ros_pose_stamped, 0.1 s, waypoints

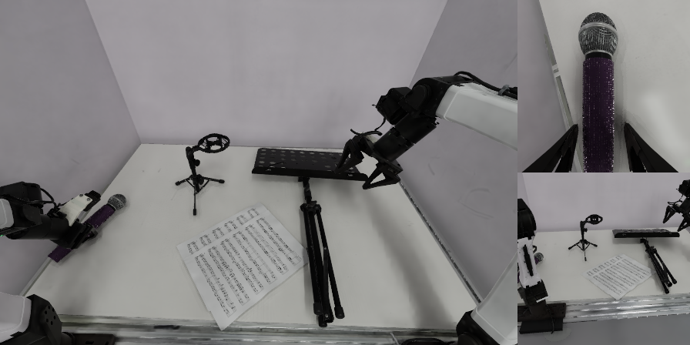R 331 -232 217, 0 49 -87, 1 87 49, 94. L 284 514 30, 52 2 -85, -35 -91 -24, 62. Camera -88 6 591, 75 0 -66, 2 -100 2
right_pose: {position: {x: 0.3311, y: -0.2325, z: 0.2171}, orientation: {x: -0.004, y: -0.967, z: -0.255, w: 0.003}}
right_gripper: {position: 0.0936}
left_pose: {position: {x: 0.2837, y: 0.5143, z: 0.0296}, orientation: {x: -0.940, y: 0.206, z: -0.263, w: 0.069}}
left_gripper: {position: 0.0620}

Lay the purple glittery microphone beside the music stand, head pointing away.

right_pose: {position: {x: 0.3314, y: -0.2335, z: 0.2165}, orientation: {x: -0.005, y: -0.968, z: -0.252, w: -0.001}}
left_pose: {position: {x: 0.2835, y: 0.5160, z: 0.0294}, orientation: {x: -0.938, y: 0.210, z: -0.267, w: 0.069}}
left_gripper: {position: 0.0616}
